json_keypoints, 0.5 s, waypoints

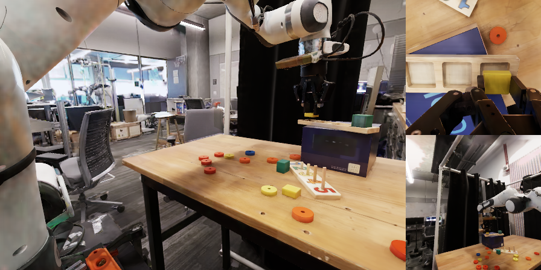R 768 -27 165, 2 -2 -100, 31 95 -1, 32. Camera 65 -305 231, 63 75 -20, 76 -65 -3
{"arm": {"points": [764.9, -24.8, 285.3, 759.9, -51.9, 165.7, 775.8, -2.6, 165.1]}}

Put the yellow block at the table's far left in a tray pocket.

{"arm": {"points": [763.3, -24.0, 269.6, 763.2, -36.2, 149.8, 769.4, -16.9, 149.6]}}
